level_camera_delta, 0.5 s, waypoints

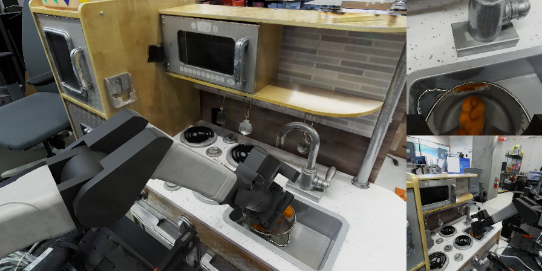R 141 546 446, 55 72 43, 61 1 -79, 44. Camera 516, -2 54 84, 100 3 0

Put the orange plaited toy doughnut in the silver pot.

R507407505501499500530
